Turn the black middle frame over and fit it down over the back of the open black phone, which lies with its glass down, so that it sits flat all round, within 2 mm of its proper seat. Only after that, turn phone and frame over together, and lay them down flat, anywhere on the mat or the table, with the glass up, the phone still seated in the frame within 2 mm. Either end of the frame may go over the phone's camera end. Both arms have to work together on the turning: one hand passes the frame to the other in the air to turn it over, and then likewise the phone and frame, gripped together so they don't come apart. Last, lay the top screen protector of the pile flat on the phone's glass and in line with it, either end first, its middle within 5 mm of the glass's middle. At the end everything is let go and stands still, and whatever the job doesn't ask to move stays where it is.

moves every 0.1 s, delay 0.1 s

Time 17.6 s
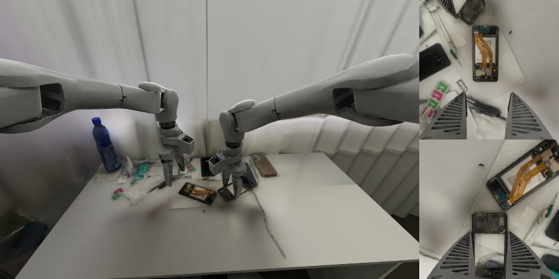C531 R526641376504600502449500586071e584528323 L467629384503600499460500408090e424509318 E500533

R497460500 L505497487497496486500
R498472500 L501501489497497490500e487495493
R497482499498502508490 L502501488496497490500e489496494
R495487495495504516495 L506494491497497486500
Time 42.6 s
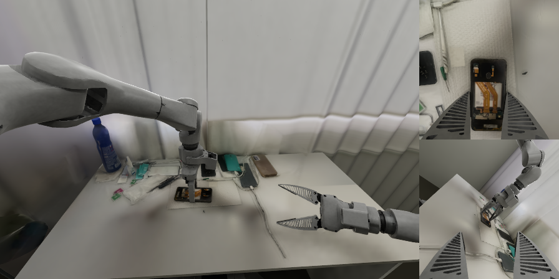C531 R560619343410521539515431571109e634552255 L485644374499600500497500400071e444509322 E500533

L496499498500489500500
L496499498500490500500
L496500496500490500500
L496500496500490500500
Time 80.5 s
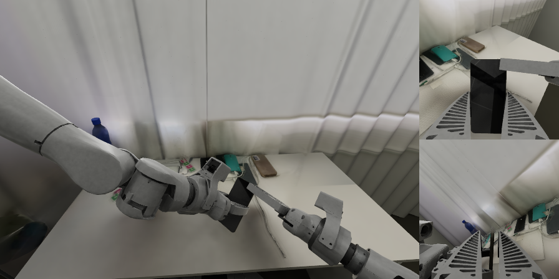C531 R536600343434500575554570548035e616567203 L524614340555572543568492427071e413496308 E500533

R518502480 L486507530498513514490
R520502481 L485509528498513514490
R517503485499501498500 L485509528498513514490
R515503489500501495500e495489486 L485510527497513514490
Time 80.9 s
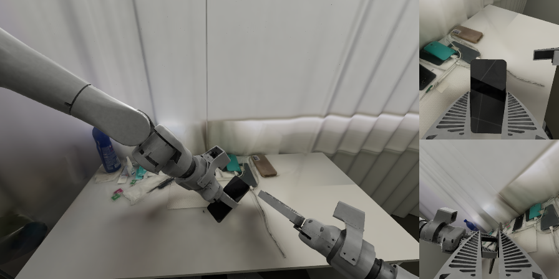C531 R543600336434500575554570547035e616561197 L518618349547583530555499416071e422485308 E500533

R511502491501501493500e495490487 L485510527497513514490
R510502491501502493500 L485511526497514514490e534498510
R510502492501502492500 L486511526497514514490e535503511
R512501493501502492500 L484513524496513514490
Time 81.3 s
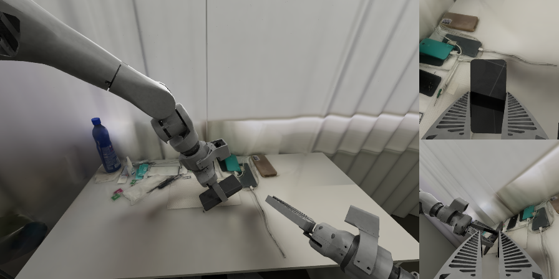C531 R548600333435505576561563548035e614557192 L512622359535592517537504407071e435482311 E500533

R512501494502501492500 L485513523496513514490
R512501494502501492500 L487513524497513514490
R512500494502502492500 L487514521497513514490
R512501494501502492500 L489514519496513514490
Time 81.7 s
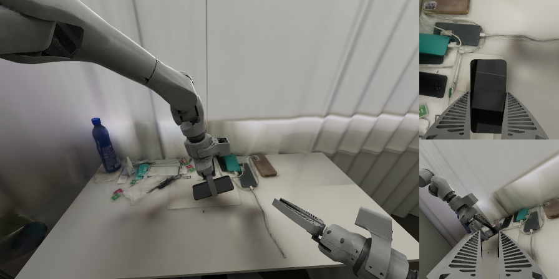C531 R552601331437510577569554549035e614552189 L505627369518598507518504402071e451485314 E500533

R512501494501502492500 L491518516496511512490
R511501494502501492500 L494523514497509509490
R512500494502501492500 L499527506498506506490
R512500494501502492500 L502528501499504504490
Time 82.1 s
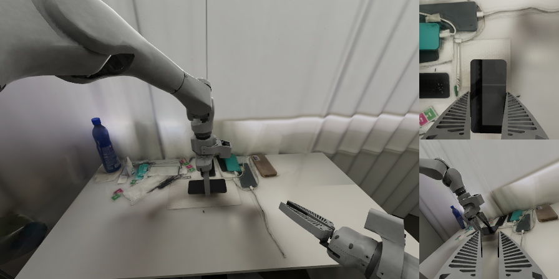C531 R557601328440516578575544549035e612548185 L500634376504600501504501400071e466494317 E500533

R507500496501501495500e490498491 L502519498499503502490e505517504
R507500496501501495500e488500490 L502510498e499510504
R510499496502501493500 L501506498
R512499495502502492500 L499506499
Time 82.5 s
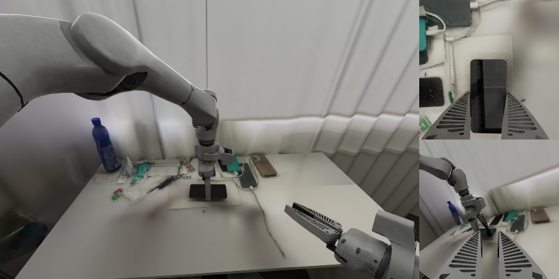C531 R560601327443519580580536549035e609546182 L501640375501600501500501400071e469500318 E500533

R513500495502502492500 L500506500
R511500495501501493500 L500505502
R510500496501501494500e485501490 L500505502
R507500496501501495500e482505490 L500504502
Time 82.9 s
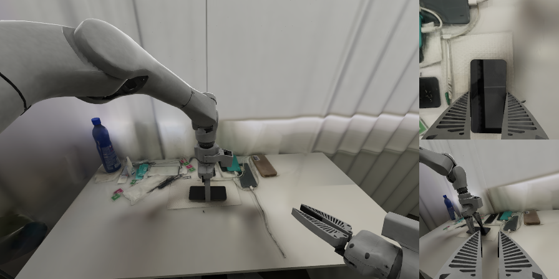C531 R564602325446523581584526548035e607543179 L501642375501600500501500400071e469502319 E500533

R505498499501501497500 L501503501
R504498499501501497500 L501502502
R504499498501500497500 L501502502
R506500498501501497500e489504495 L500502501
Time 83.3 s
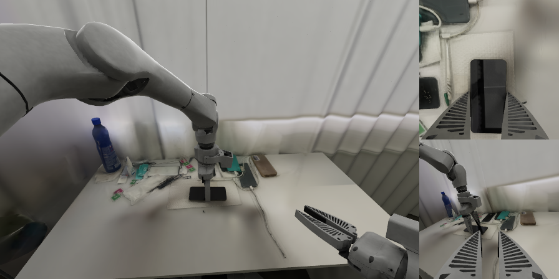C531 R566602324448525582585522547035e602544176 L501643375501600500501500400071e469503319 E500533

R505499498501501496500e487506494 L500503501
R505499499501501497500 L500503501
R502498500 L501502501
R501499500
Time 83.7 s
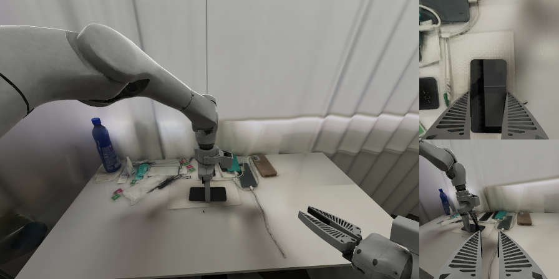C531 R568602323450526583587518547035e599545175 L501644375501600500501500400071e469503319 E500533

hold
hold
L500501501500500500520
L500501500500500500520
L500501500500500500515
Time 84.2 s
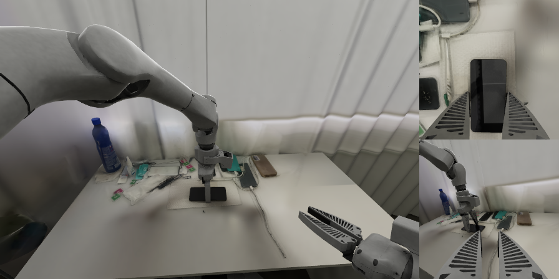C531 R568602323450526583587517547035e599545175 L501644375501600500501500400081e469503319 E500533

hold
hold
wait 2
L500489500
L500477500
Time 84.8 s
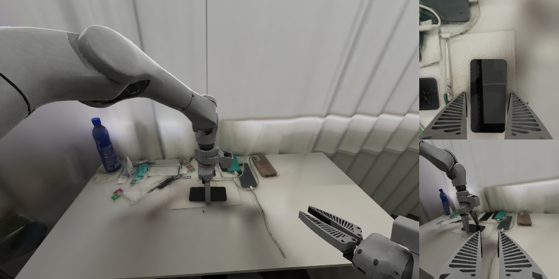C531 R568602323450526583587517547035e599545175 L501644375501600500501500400089e469502319 E500533

L490463503
L480456506
L470470510
L465488512
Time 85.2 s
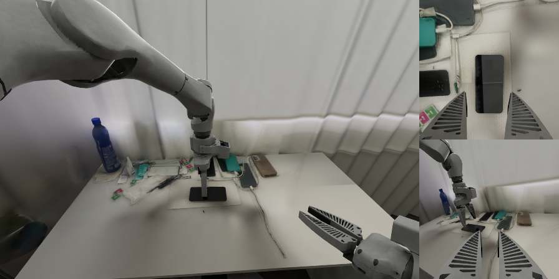C531 R568602323450526583587517547035e599545175 L496632377501600500501500400089e465495317 E500533

L463497510e472499504
L479498505e480500503
L479501503499499499496
L471501505
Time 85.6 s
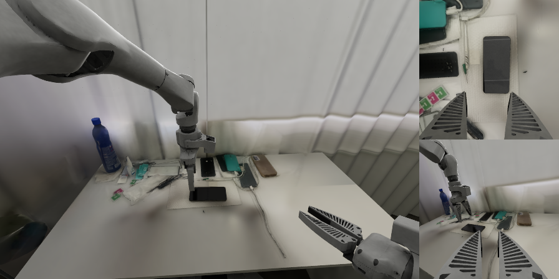C531 R568602323450526583587517547035e599545175 L484630381501600501501501400089e456493318 E500533

L464501508
L479499505
L479499506
L471499509
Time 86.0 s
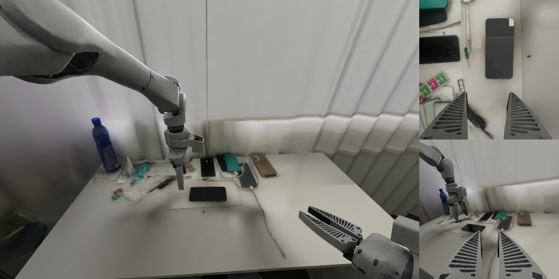C531 R568602323450526583587517547035e599545175 L473631382501600500500500400085e451493318 E500533

L463499511
L478498507
L479499506
L471500508e482508502
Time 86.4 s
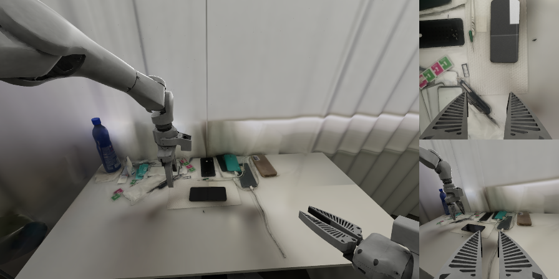C531 R568602323450526583587517547035e599545175 L462631386501600501500501400085e446494318 E500533

L466501509499499501500e480509502
L478501505
L483502503499499499495
L483501504500500499495
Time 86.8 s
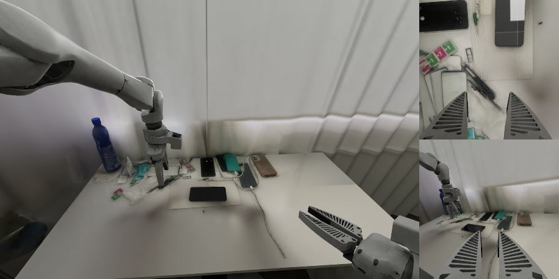C531 R568602323450526583587517547035e599545175 L452631389500600500500500400084e440497319 E500533

L482501504
L486500503
L488500502
L490500501
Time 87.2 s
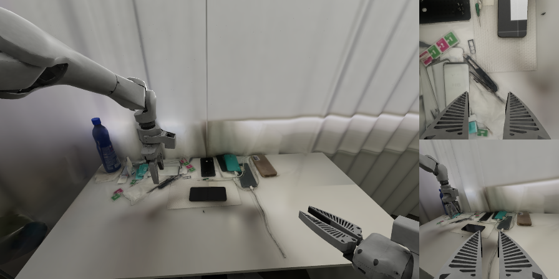C531 R568602323450526583587517547035e599545175 L446631390501600501500501400080e438498319 E500533

L491500501
L493500501
L493500501
L493500500
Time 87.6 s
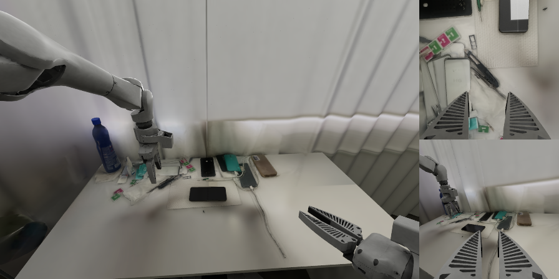C531 R568602323450526583587517547035e599545175 L444631391501600501500501400080e437499319 E500533

L493500500
L495500500
L497500500
L498500499
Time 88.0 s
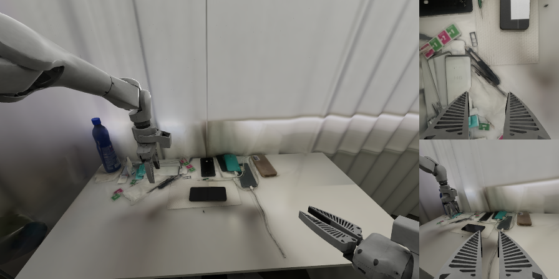C531 R568602323450526583587517547035e599545175 L442632391501600501500501400080e436499319 E500533

L498500499
hold
hold
hold
hold
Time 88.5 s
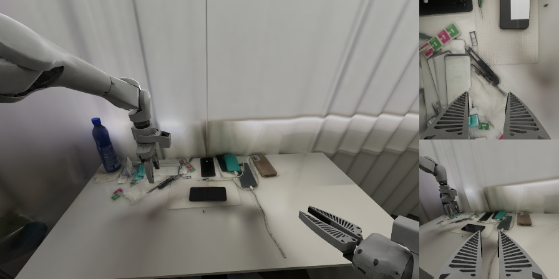C531 R568602323450526583587517547035e599545175 L441632391501600500500500400080e436499319 E500533

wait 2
B505500500
B510500500
B515500500
B519500500
B520500500
B521500500
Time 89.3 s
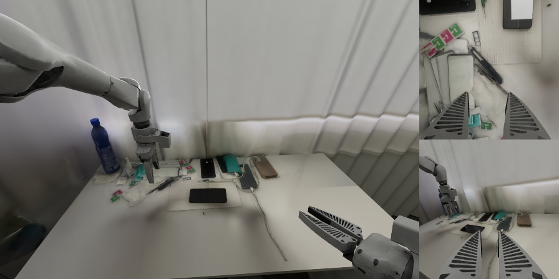C531 R565602324450526583587517547035e596545175 L437631391501600500501500400080e433499319 E500533

B521500500
B521500500
B521500500
B521500500
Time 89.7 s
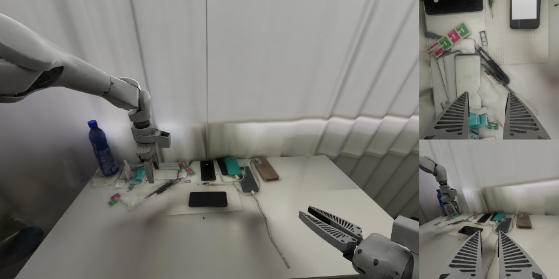C531 R563604326450526582586517547035e594548177 L436634393501600500501500400080e431502321 E500533

B521500500
B522500500
B522500500
B522500500
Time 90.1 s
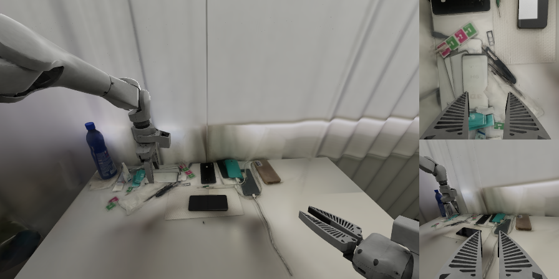C531 R565601325450526582586517547035e596545177 L437631392501600500501500400080e433499320 E500533

B522500500
B521500500
B521500500
B516500500
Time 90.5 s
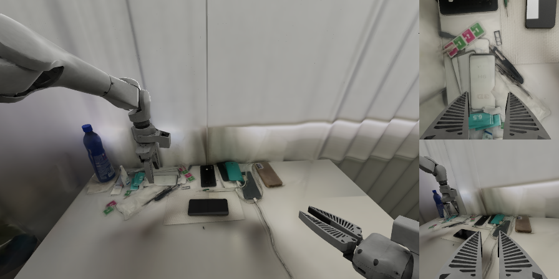C531 R565602324451526583587517546035e594545175 L439632393501600500499500400080e433499321 E500533

B511500500
B507500500
hold
hold
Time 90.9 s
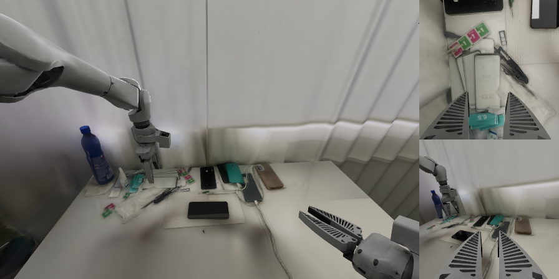C530 R565600327449526582586517548035e597543178 L437629393501600500502500400080e433497321 E500533

hold
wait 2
L505507500500499501500
L510515501
L514518502501498500495
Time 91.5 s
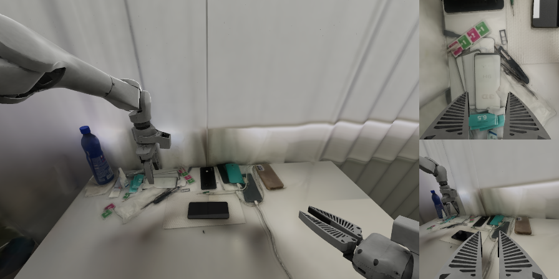C530 R565600327449526582586517548035e597543178 L437631393500600500502500400080e433498321 E500533

L512516501501498500495
L509513500501499500495
L509510500
L508508500
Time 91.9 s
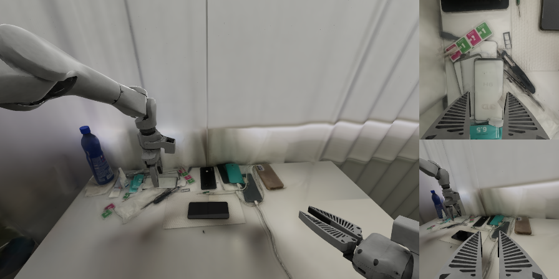C530 R565600327449526582586517548035e597543178 L441637393500600501504501400074e436501322 E500533

L506505500
L503504501
L503504502
L503505502
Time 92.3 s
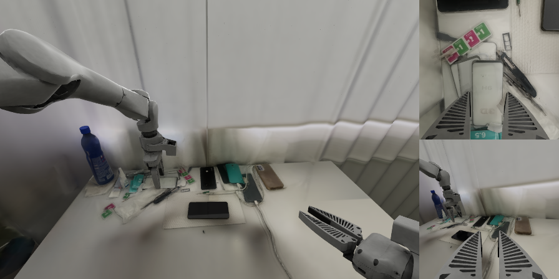C530 R565600327449526582586517548035e597543178 L442639393500600501504501400073e436503323 E500533

L504505502
L504505501
L503505501
L503502501
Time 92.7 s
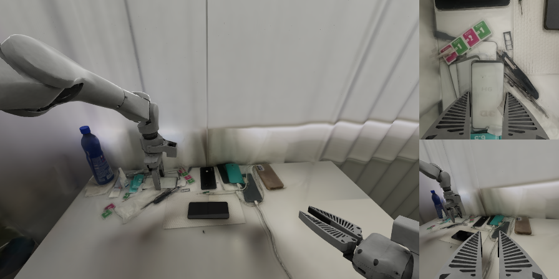C530 R565600327449526582586517548035e597543178 L442641393499600501504501400073e437504323 E500533

L503501502
L503500502
L503500501
L504500501500500500495
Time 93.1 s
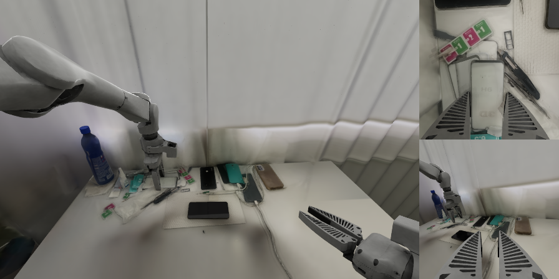C530 R565600327449526582586517548035e597543178 L442641393499600501504501400073e437505323 E500533

L504500501500500500495
L502500500500500500495
L500500499500499500495
L500500499500499500495
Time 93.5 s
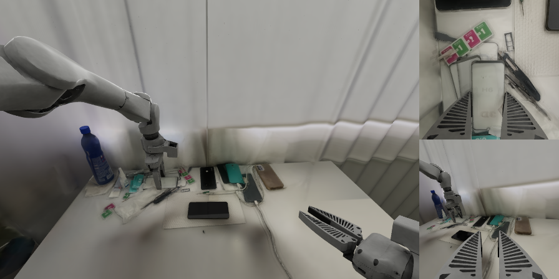C530 R565600327449526582586517548035e597543178 L443641394499600501504501400067e437505323 E500533

L500500500500500500495
L500500500500500500495
L500500500500500500495
L500500500500500500508
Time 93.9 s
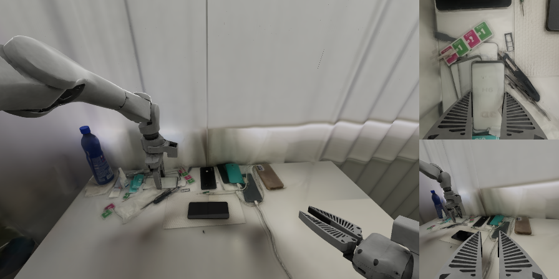C530 R565600327449526582586517548035e597543178 L443641393499600501505501400065e437505323 E500533

hold
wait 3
L500499500
L500497500
L500496501
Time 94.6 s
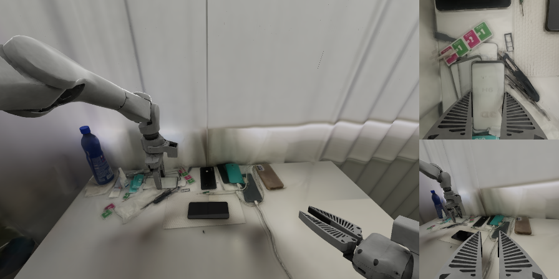C530 R565600327449526582586517548035e597543178 L443641393500600501504501400065e437504323 E500533

L499495501
L499494500
L499492500
L499490500
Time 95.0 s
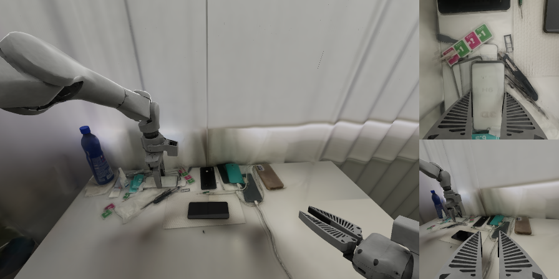C530 R565600327449526582586517548035e597543178 L443639394500600501504501400065e437503323 E500533

L499490500
L499490500
L498494500
L498497500
